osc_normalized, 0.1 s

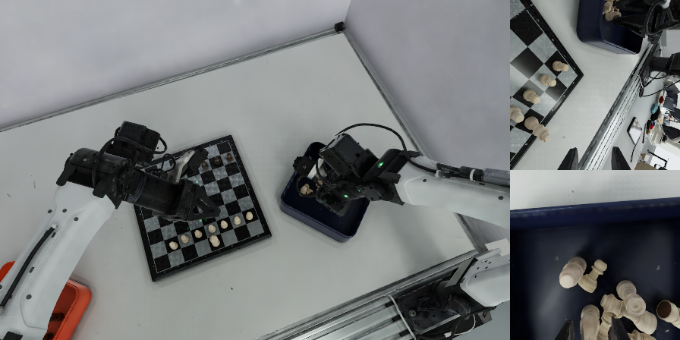R 298 -250 40, 25 18 -95, 58 -82 0, 29. L 317 11 160, -37 -66 -66, -41 -52 75, 25. Camera 127 -12 771, 36 -14 -92, -36 -93 0

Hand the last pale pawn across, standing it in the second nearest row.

[0.000, 0.000, 0.000, 0.000, 0.000, 0.000, 0.39, 0.000, 0.000, 0.000, 0.000, 0.000, 0.000, 0.45]
